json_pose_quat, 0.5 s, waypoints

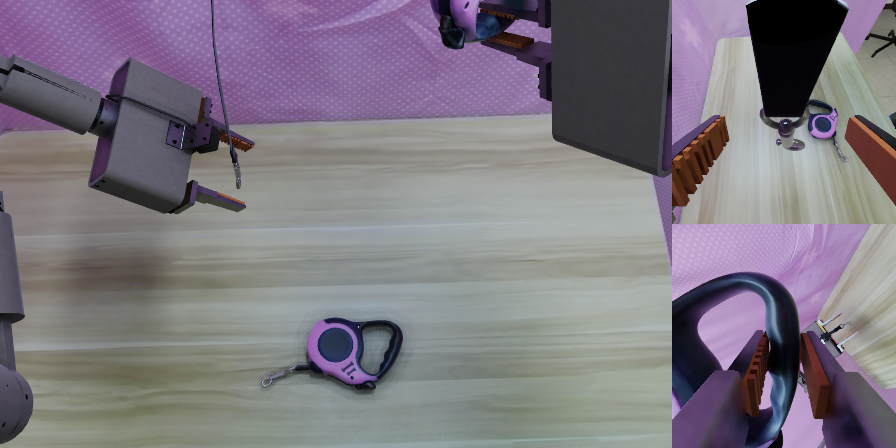R 451 -115 608, 62 59 -52, -55 -15 -82, 18. L 491 112 301, -6 -77 -63, -100 8 0, 68. Camera 86 4 1069, 41 0 -91, 0 -100 0
{"right": {"position": [0.451, -0.115, 0.608], "rotation": [0.471, -0.747, 0.450, -0.131], "gripper": 0.018}, "left": {"position": [0.491, 0.112, 0.301], "rotation": [0.316, 0.613, -0.663, 0.292], "gripper": 0.068}}

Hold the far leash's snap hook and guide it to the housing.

{"right": {"rotation": [0.471, -0.747, 0.450, -0.130], "gripper": 0.000}, "left": {"position": [0.492, 0.113, 0.302], "rotation": [0.317, 0.612, -0.663, 0.292], "gripper": 0.029}}
